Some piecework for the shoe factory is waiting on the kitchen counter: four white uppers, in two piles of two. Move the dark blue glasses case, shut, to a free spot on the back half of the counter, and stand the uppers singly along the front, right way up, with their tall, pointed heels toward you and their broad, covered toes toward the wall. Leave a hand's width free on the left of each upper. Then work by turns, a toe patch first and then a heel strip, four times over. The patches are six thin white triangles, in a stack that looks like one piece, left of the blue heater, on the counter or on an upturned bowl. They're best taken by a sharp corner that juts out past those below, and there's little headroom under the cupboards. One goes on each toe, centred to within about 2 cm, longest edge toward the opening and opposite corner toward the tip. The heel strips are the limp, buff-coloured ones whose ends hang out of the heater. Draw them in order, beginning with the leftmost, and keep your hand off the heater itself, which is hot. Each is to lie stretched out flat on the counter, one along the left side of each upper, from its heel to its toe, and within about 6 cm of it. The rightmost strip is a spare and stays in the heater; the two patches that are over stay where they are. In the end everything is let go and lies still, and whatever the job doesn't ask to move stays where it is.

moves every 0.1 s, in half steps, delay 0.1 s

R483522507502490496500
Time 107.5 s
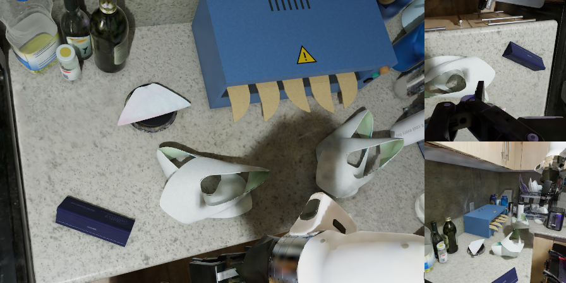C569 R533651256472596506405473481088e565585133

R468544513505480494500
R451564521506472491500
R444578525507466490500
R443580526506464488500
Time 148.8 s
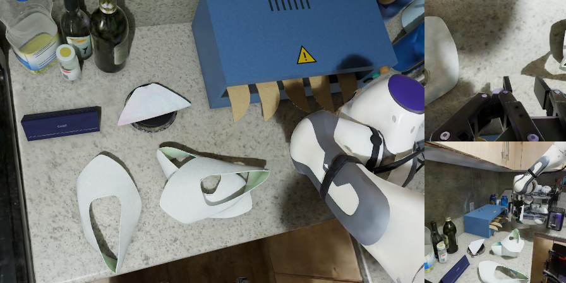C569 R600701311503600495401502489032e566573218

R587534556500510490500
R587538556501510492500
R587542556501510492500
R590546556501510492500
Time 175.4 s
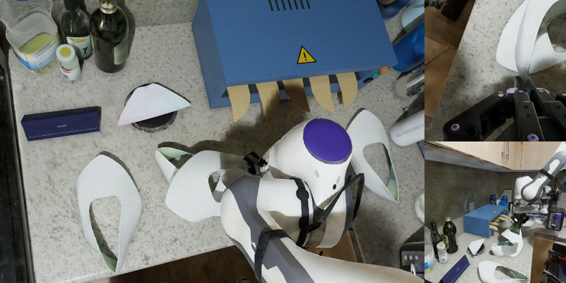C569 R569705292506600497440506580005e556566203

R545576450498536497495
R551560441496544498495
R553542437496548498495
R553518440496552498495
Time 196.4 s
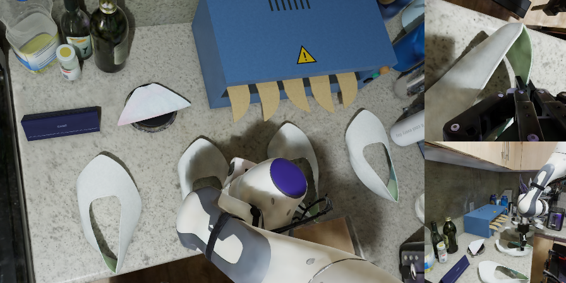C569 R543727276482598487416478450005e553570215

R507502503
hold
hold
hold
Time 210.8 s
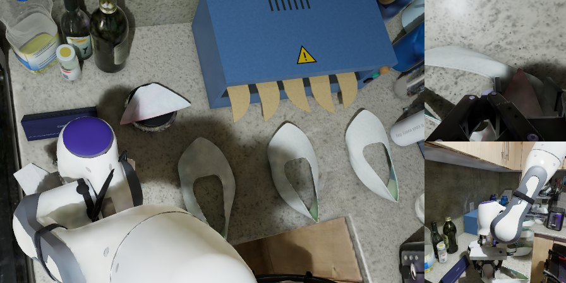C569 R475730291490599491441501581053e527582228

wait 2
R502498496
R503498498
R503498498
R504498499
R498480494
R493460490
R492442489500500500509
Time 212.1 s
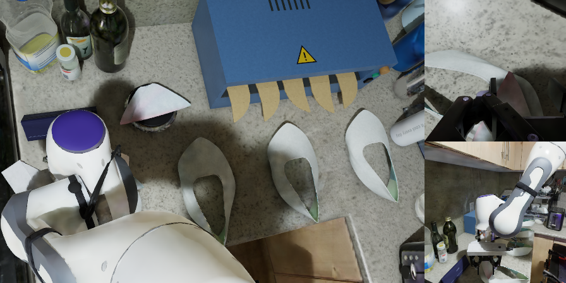C569 R472720291489599491438500579062e529578224

R508462487499506498500
R511482487498506497500
R512494486498506497500
R512496486498506497500
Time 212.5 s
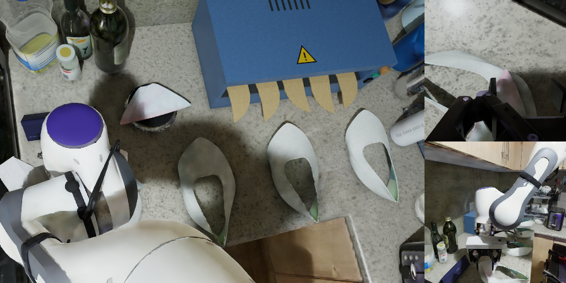C569 R471715291488599491438500579062e530576221

R511496487498506497500
R510494490
R507492493
R505492497
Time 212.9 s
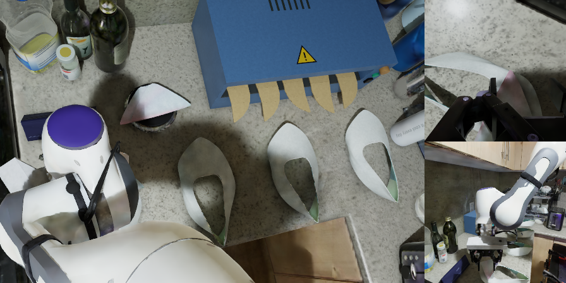C569 R472716289489599490440501580062e531576220

R504496499
hold
hold
hold
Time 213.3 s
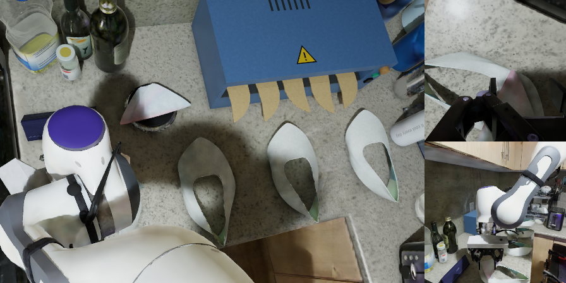C569 R472715289489599490441501581062e531575220

hold
hold
hold
hold
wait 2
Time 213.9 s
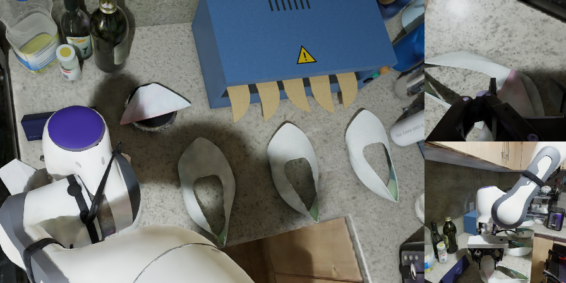C569 R473715289490599491440501580062e531575220

hold
R500502503e500502503
R504502509501498502500e500502503
R510502517504494502500e501502504
R519502530505490504500e503504508
R529502541506484505500e503504510
R537502552509480509500e505504514
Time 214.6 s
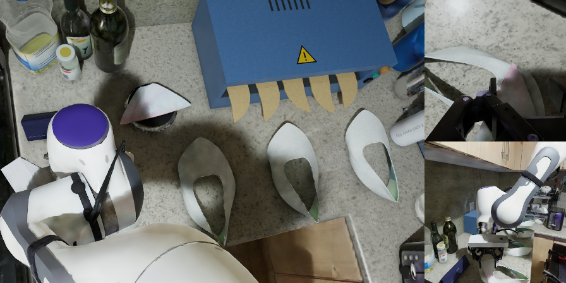C569 R476715291490599491439501579062e532575220

R543502563511476509500e506506515
R548502571513474511500e507508517
R555504576514472512500e507508520
R563504581514470512500e509510523
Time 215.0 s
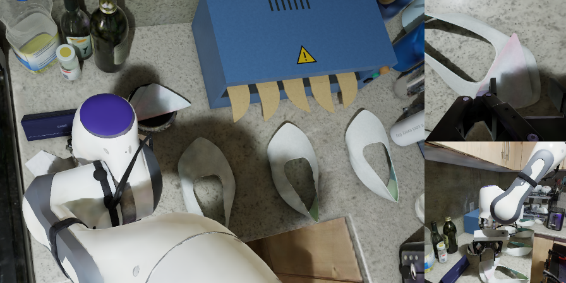C569 R485714299489599495430496571062e533575221

R572504586517468510500e509510526
R579504589519466509500e509512526
R587504590520464508500e509512526
R594502590522464506500e511512526
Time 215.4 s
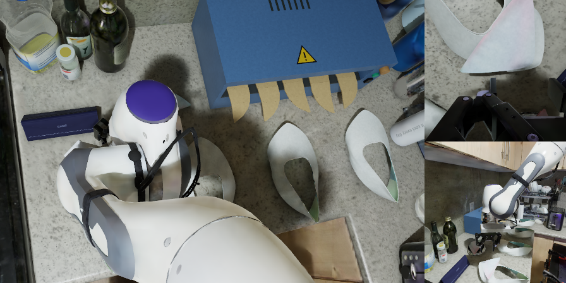C569 R498714311487599501420489559062e535576223

R603502589522462504500e511512526
R609500587523462501500e513512525
R614498583523462498500e513512525
R617496581525462497500e512512523
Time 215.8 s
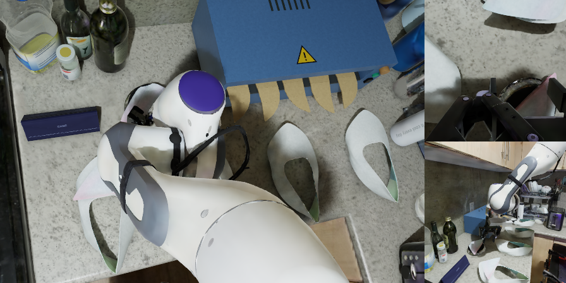C569 R515713322487599508411485542062e537577225

R621494576525462494500e512512523
R622494570524464493500e511512522
R620494564523464488500e511512522
R618492558522466486500e511512522
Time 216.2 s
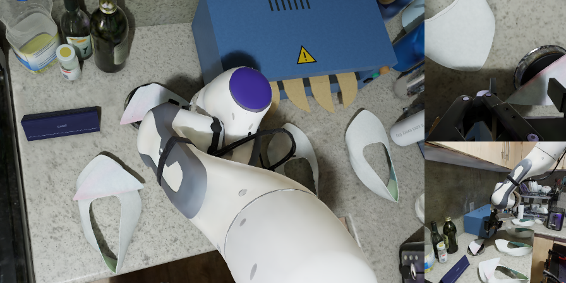C569 R534711330489598517404486524062e540577227

R614492553522468486500e510510520
R608492548520470486500e510510520
R602492543518472487500e508510519
R591492538515476487500e507510517
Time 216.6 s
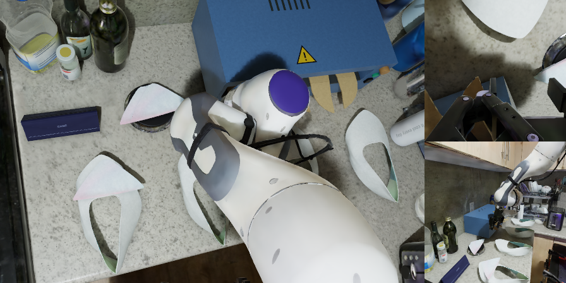C569 R551709335494597523401491509062e542578228

R581492533513478488500e506510515
R568494530512482489500e504510516
R553496526511484492500e503508515
R538500522510488493500e502508513
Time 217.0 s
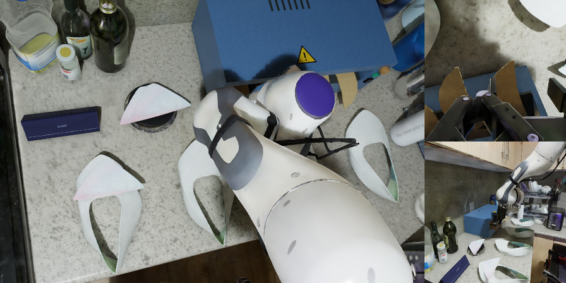C569 R562707337496596526400496500062e543578229

R524502520508492494500e499508513
R513504518508496497500
R510504517506496498500
R509504516506496498500
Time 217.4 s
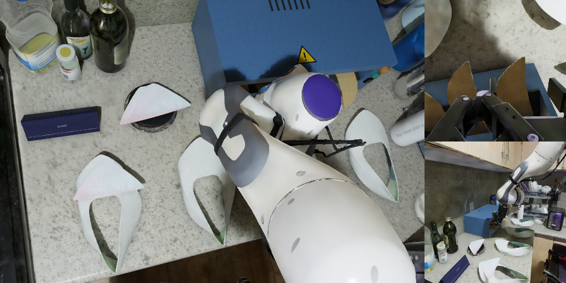C569 R564707338497596527400498498062e543578229

R509504516506496498500
R507504513
R504504509
R500502507
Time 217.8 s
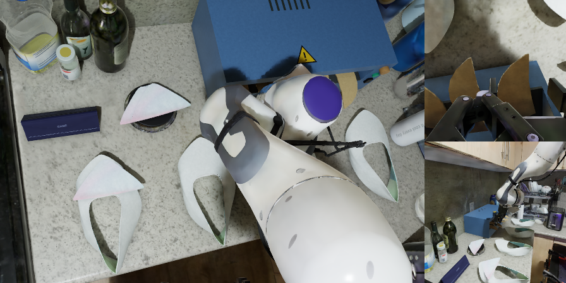C569 R565708339498596530400499497062e543579230

R498500504
hold
hold
hold
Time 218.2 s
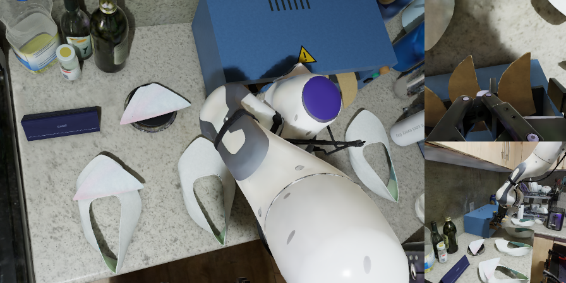C569 R565708340498595530400499496062e543579231

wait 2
R500522503498502501500
R500546510
R502564516
R504578522
R504568522
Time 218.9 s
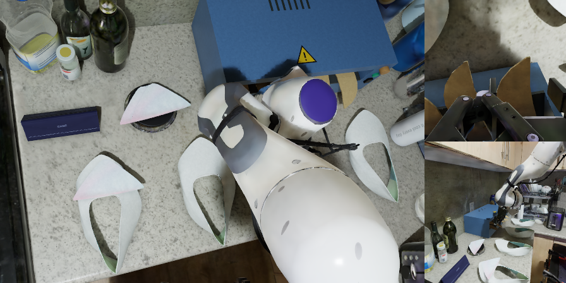C569 R564714341497595530400497497062e543582234

R504554522
R501532519
R500514514
R500502510
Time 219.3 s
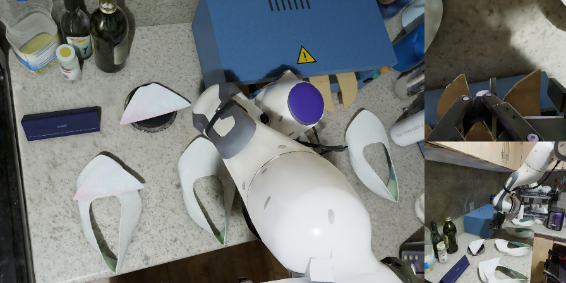C569 R564721343498596529400498498062e542586240

R500498507
R501498504502500499460
R500500503502500499460
R500502500500502500460
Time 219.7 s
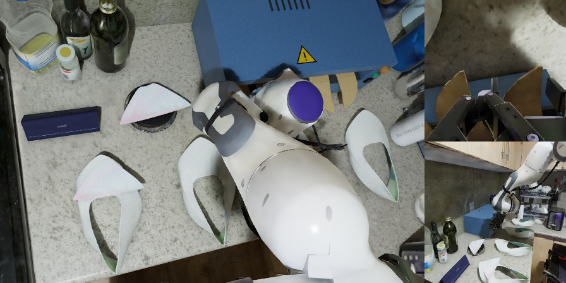C569 R564721344498595530400498498048e542587240

R499502498500500500460
R499502498500500500460
R500502500500500500460
R500500500500500500460
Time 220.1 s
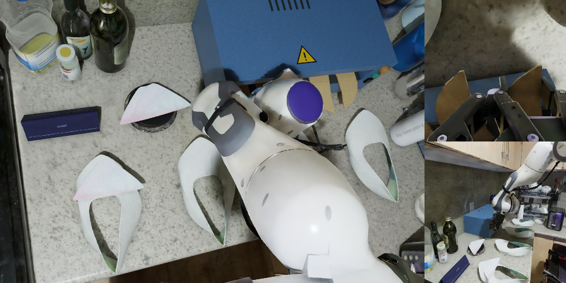C569 R564721344498595530400498498041e542587240

R500500500
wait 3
R506488474
R513476446
R518464423
R521452402
R519434396
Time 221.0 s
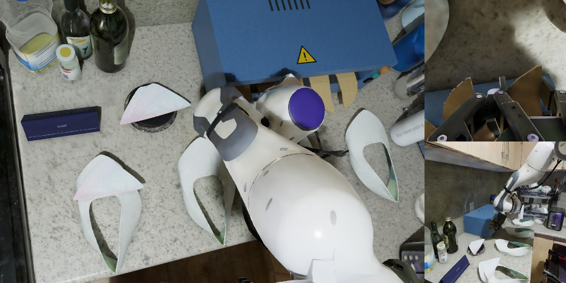C569 R567720339499595530400500498041e543584236

R515424393
R508412401
R501406408
R493400421
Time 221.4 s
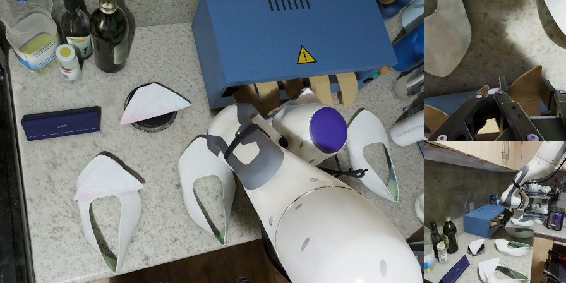C569 R572710329500595531400501497041e547576225

R487398431496502505490
R482398441496502508490
R483398448496504508490
R484398460496504508490
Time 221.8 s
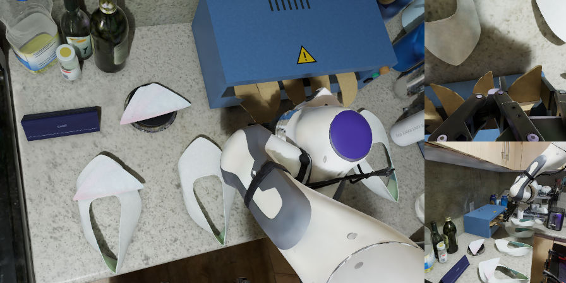C569 R572695324500595532400502497041e553569211

R485400469496504508490
R485402479495502506490
R487404489493504505490
R493404500494504502490
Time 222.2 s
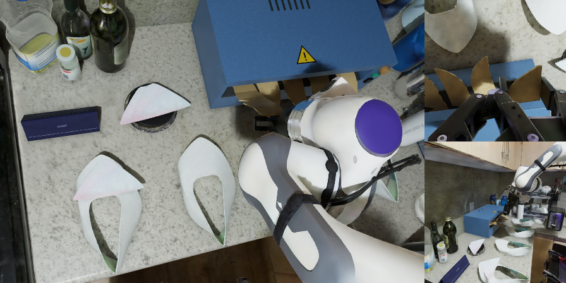C569 R570681324498595532400499496041e559566200

R496406508494504502490
R495408511494504499490
R499408513493504497490
R502436503493506497490
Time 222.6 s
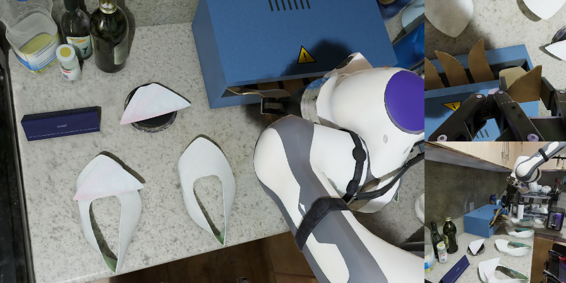C569 R568666328496594532400497495041e561566196

R507464495493506497490
R510488486493506497490
R512502482492506496490
R510504480492506496490
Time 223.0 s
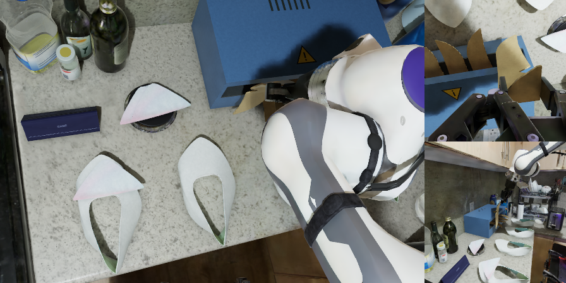C569 R567662330495594533400497495041e561566195

R512502482492506496490
R510500486496504498490
R506496491
R503496493
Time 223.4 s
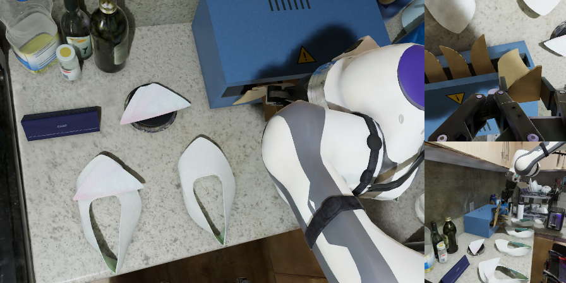C569 R568662328498595530400498497041e561566195

R501498494
hold
hold
R499504498
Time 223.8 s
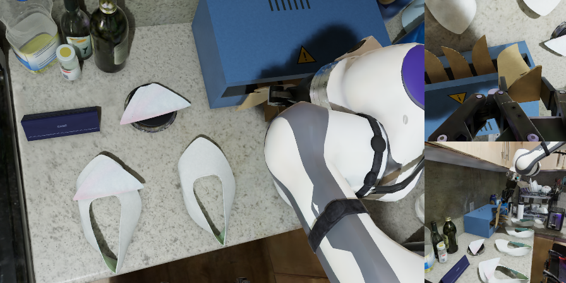C569 R569661327498595530400498498041e562565194

R499504498
R499504498
hold
hold
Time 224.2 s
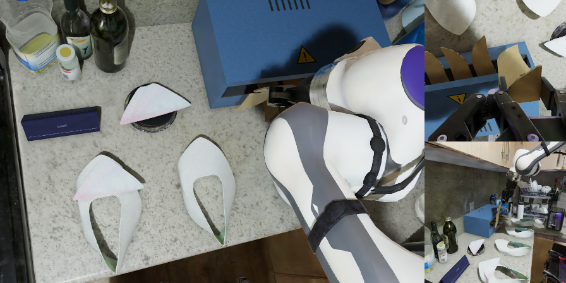C569 R569662327498595530400498498041e562565194

hold
hold
hold
hold
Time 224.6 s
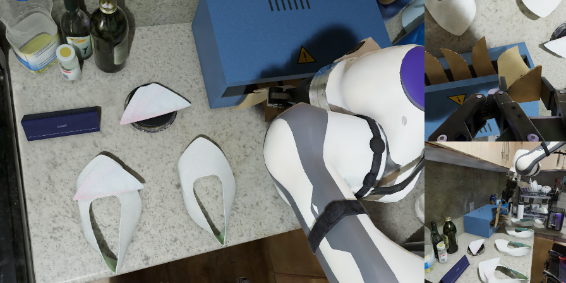C569 R569662327498595530400498498041e562565194

hold
hold
hold
hold
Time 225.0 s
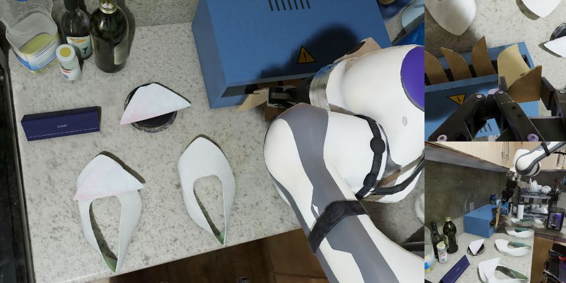C569 R568662327498595530400498498041e562565194

hold
hold
hold
hold
